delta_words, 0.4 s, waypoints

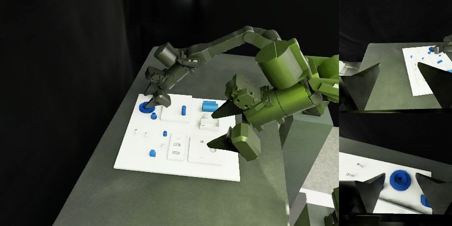R -80 643 839, -70 71 -10, -14 1 99, 71. L 98 406 429, -76 63 16, 21 -1 98, 86. Camera 693, 0 65 76, 100 0 0

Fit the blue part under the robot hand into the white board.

R right 2 down 18 tipaway 0 close 25 L right 0 open 1
